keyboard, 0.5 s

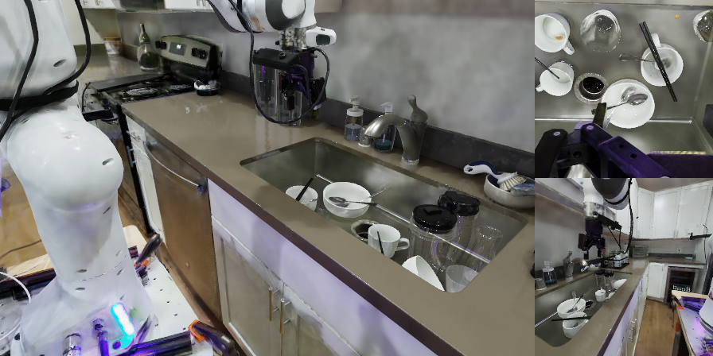R 91 258 833, 11 99 9, -61 0 79, 87. Camera 467, -1 48 88, 100 1 0

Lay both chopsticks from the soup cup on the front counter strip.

> d8 f96 w45 k3 q11 j2 x41
